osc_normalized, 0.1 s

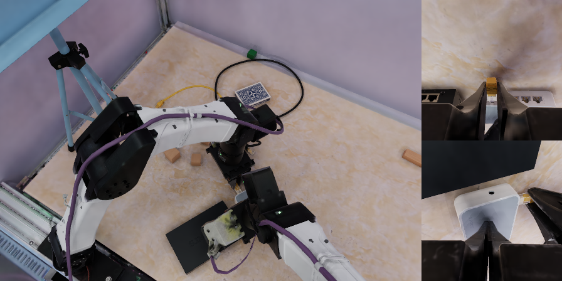R 304 19 36, 16 36 -92, 46 80 39, 0. L 340 89 22, -2 2 -100, 85 -53 -3, 12. Camera 65 -2 762, 41 24 -88, 50 -86 0

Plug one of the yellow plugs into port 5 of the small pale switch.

[0.000, 0.000, 0.000, 0.000, 0.000, 0.000, 1.00, -0.003, 0.000, -0.003, 0.000, 0.000, 0.000, 1.00]
